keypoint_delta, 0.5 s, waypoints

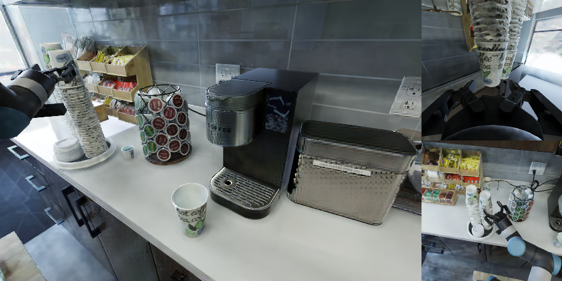R -482 87 658, -16 -24 96, -99 1 -17, 85. Camera 457, -2 48 88, 100 3 0

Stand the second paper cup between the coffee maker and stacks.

R489488577504500501495499499
